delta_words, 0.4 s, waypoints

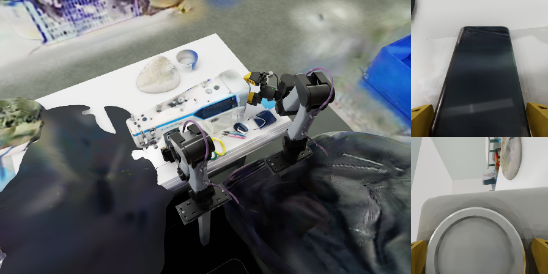R 173 935 830, -94 3 33, 1 100 -6, 93. L -131 1080 617, -30 53 79, 93 -2 36, 80. Camera 1100, 0 85 52, 100 0 0

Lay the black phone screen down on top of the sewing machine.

R up 5 near 1 tipaway 3 open 1 L up 6 near 1 tipaway 1 cw 1 tipleft 1 close 15
